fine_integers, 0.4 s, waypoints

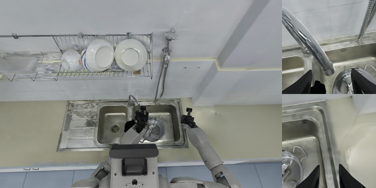R 544 -438 178, 63 -11 -77, -17 -99 0, 27. L 566 -58 258, 83 -9 -56, -15 -99 -5, 56. Camera 44 -11 1518, 48 -3 -88, -2 -100 2
54369,-43817,17760,28885,-2443,10465,2745,56644,-5779,25787,27386,-2402,14693,5631

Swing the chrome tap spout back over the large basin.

54272,-43683,17602,28875,-2438,10498,2796,52786,-2785,27842,26979,-3948,13849,5632
